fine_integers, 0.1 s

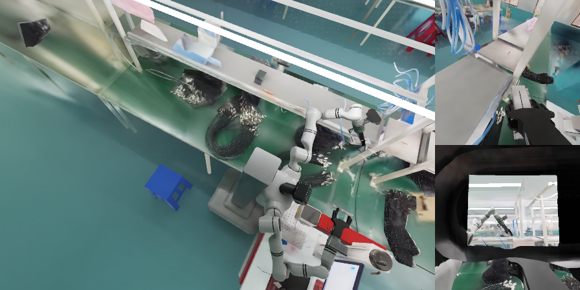R 320 24 524, 0 100 8, 100 0 -1, 60. L 298 529 517, 57 16 -81, 48 -86 16, 60. Camera -230 -412 1696, -20 35 -92, 87 50 0
32036,2361,52429,-11527,-11469,-12394,5995,29827,52855,51660,28709,8192,9699,5994

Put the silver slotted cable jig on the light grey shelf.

32001,2266,53228,-11383,-11344,-12479,1907,29766,55523,52136,28845,10327,10442,1843
